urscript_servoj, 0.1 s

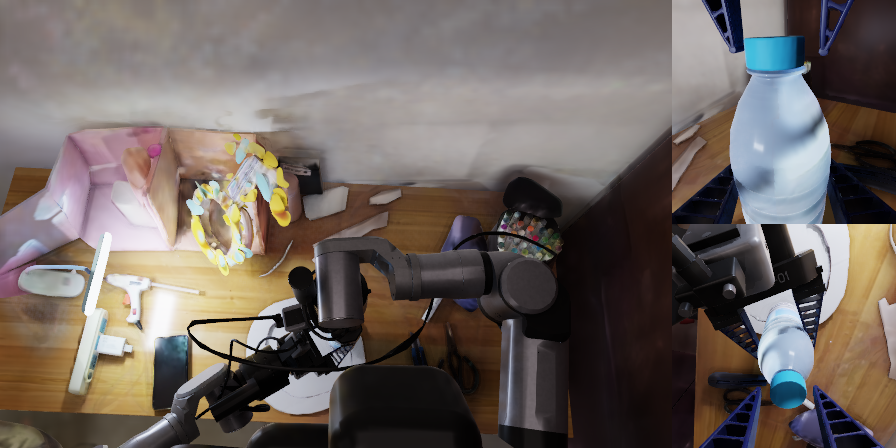R joints -103 -31 69 -101 -95 94 -98, 295 19 256, 0 0 -100, 98 22 0, 45. L joints -1 49 -44 -112 -4 -18 60, 299 10 164, 51 -86 -4, -86 -51 0, 62. Camera 61 53 1311, 38 -1 -93, 1 -100 2
servoj([-1.8010, -0.5353, 1.2026, -1.7663, -1.6587, 1.6414, -1.7072]) # right
rq_move(145) # right
servoj([-0.0182, 0.8524, -0.7648, -1.9548, -0.0741, -0.3094, 1.0556]) # left
rq_move(101) # left

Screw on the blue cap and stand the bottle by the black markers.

servoj([-1.8198, -0.5426, 1.2315, -1.7598, -1.6737, 1.6205, -1.7163]) # right
rq_move(255) # right
rq_move(202) # left
